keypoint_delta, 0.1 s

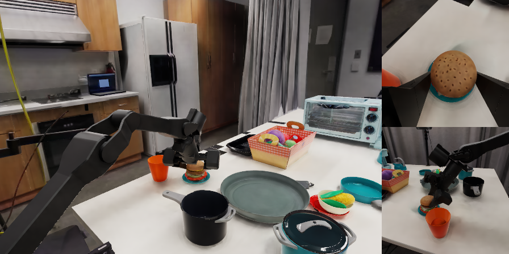R -1 353 735, 14 78 61, 97 1 -23, 63. Camera 403, -1 27 96, 100 4 0

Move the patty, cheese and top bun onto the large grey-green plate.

R499484496540500491460500510
